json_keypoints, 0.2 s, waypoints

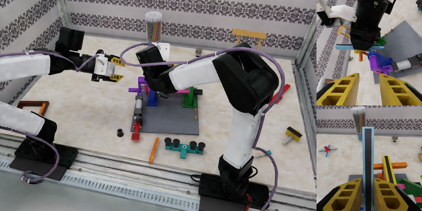R 331 -6 170, 90 16 -41, 15 -99 -5, 14. L 252 110 198, 41 -82 -40, -70 0 -71, 29. Camera -433 -181 755, 69 17 -70, 23 -97 -1
{"right": {"points": [223.3, -25.2, 219.0, 328.5, 10.2, 170.3, 333.5, -23.1, 168.7]}, "left": {"points": [203.8, 209.0, 245.5, 235.2, 110.3, 180.1, 269.6, 110.3, 215.1]}}

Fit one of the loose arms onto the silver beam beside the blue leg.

{"right": {"points": [223.2, -21.3, 212.7, 329.1, 5.4, 161.9, 332.2, -14.4, 162.0]}, "left": {"points": [203.8, 209.0, 245.5, 235.4, 110.5, 180.1, 269.7, 110.4, 214.9]}}
